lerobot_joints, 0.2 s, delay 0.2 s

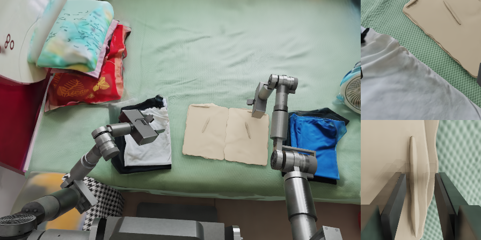R joints 160 -84 -86 -30 -2 94 -87, 671 -378 37, 9 -2 -100, 98 -18 9, 20. L joints -111 -90 138 -125 -12 92 -10, 500 98 180, 47 -53 -70, -75 -66 0, 80. Camera 42 -40 1194, 43 3 -90, 6 -100 -1
{"right_j1.pos": 159.8, "right_j2.pos": -83.8, "right_j3.pos": -86.4, "right_j4.pos": -29.5, "right_j5.pos": -2.0, "right_j6.pos": 94.1, "right_j7.pos": -86.7, "right_grip.pos": 25, "left_j1.pos": -111.0, "left_j2.pos": -90.4, "left_j3.pos": 138.5, "left_j4.pos": -124.6, "left_j5.pos": -12.3, "left_j6.pos": 92.4, "left_j7.pos": -10.0, "left_grip.pos": 100}

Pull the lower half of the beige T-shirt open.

{"right_j1.pos": 159.7, "right_j2.pos": -83.8, "right_j3.pos": -86.3, "right_j4.pos": -28.4, "right_j5.pos": -2.0, "right_j6.pos": 93.1, "right_j7.pos": -86.6, "right_grip.pos": 25, "left_j1.pos": -111.0, "left_j2.pos": -90.4, "left_j3.pos": 138.5, "left_j4.pos": -124.6, "left_j5.pos": -12.3, "left_j6.pos": 92.4, "left_j7.pos": -10.0, "left_grip.pos": 100}
